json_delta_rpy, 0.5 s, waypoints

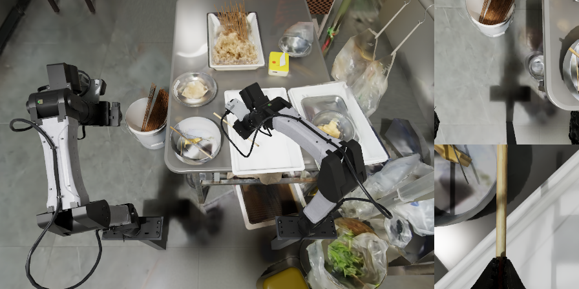R 326 -68 145, 28 36 -89, 76 -65 -2, 6. L 272 348 307, 47 -2 -88, -1 -100 2, 94. Camera -164 10 952, 47 0 -88, 0 -100 0

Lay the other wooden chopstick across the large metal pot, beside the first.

{"right": {"position": {"x": 15.5, "y": 116.3, "z": 4.4}, "rotation": {"roll": 1.4, "pitch": -2.6, "yaw": -0.1}, "grip": 0.00}, "left": {"position": {"x": -0.1, "y": -0.1, "z": 0.1}}}
